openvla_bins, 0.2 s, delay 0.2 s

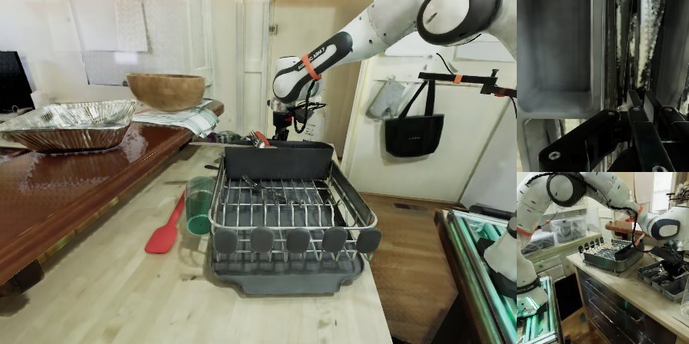R 84 -74 986, -3 90 44, -40 39 -83, 11. Camera 397, 3 -90 -44

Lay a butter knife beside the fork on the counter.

129 118 122 128 128 128 0
